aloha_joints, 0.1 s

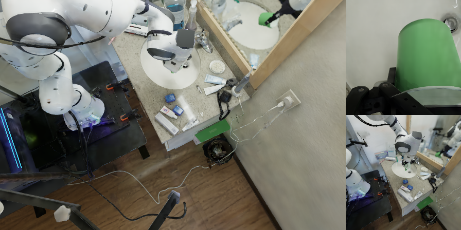R joints -16 8 8 -134 30 140 69, 518 -20 100, 8 35 -93, 98 -21 1, 75. Camera 240 -510 957, 14 26 -95, 88 -47 0
[-0.284, 0.138, 0.132, -2.344, 0.517, 2.446, 1.207, 0.86]

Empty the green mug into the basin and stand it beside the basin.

[-0.335, 0.147, 0.149, -2.327, 0.734, 2.332, 1.000, 0.40]
